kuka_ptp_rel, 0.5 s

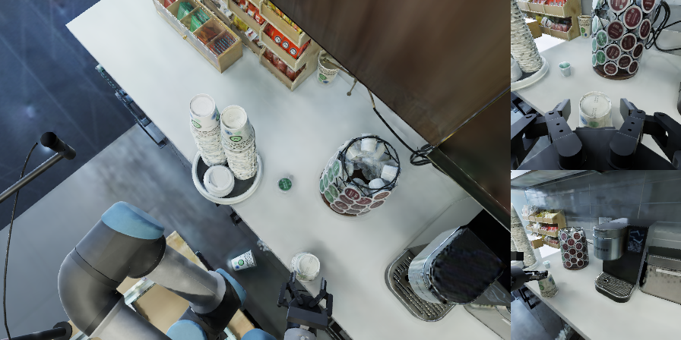R joints -259 -120 135 -70 -38 -131, 355 -92 154, 71 50 -50, 57 -82 0, 68. Camera 245 -17 1240, 18 22 -96, 75 -66 -1

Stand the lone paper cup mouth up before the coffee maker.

PTP_REL {A1 -0.11, A2 4.07, A3 3.46, A4 1.53, A5 4.96, A6 -7.34}
GRIP(84.8)
